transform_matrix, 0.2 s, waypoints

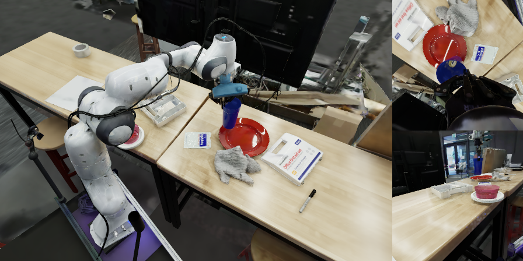R 607 -54 203, 7 -4 -100, -80 60 -8, 5. Camera -23 -547 959, 44 47 -76, 73 -68 0
matrix: -0.599 -0.798 0.067 0.607 -0.801 0.597 -0.044 -0.054 -0.005 -0.080 -0.997 0.203; gripper: 0.005

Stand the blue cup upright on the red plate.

matrix: -0.677 -0.735 0.041 0.626 -0.736 0.675 -0.041 -0.087 0.002 -0.058 -0.998 0.201; gripper: 0.000
